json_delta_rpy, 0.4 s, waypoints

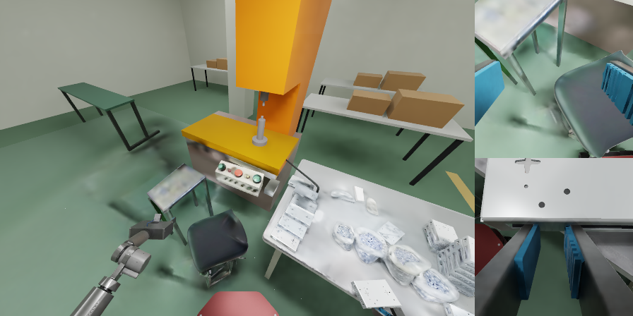R 125 -529 50, 54 2 -84, 4 -100 0, 19. L 455 369 119, 73 -1 -68, -3 -100 -1, 74. Base. Head 0 39. Camera 56 2 857, 77 0 -63, 0 -100 0

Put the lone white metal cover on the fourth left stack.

{"right": {"position": {"x": 22.0, "y": 11.0, "z": 41.6}, "rotation": {"roll": 0.0, "pitch": -0.1, "yaw": -0.1}, "grip": 0.00}, "left": {"position": {"x": -0.1, "y": 0.0, "z": -0.3}}, "base": {"forward": -0.1, "left": -0.1, "turn_left": 0.0}}
